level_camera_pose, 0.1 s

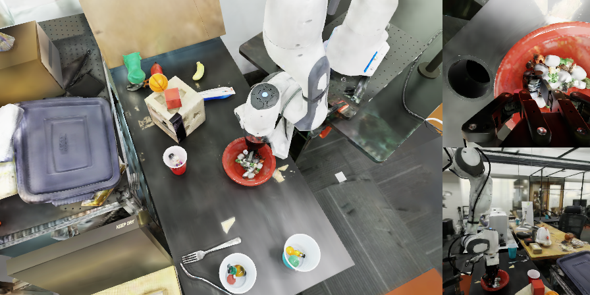R 107 911 451, 1 100 5, -29 5 -95, 24. Camera 945, 0 89 46, 100 0 0
R527728363501600505471505405024

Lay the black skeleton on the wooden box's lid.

R526709364501600506477506403000
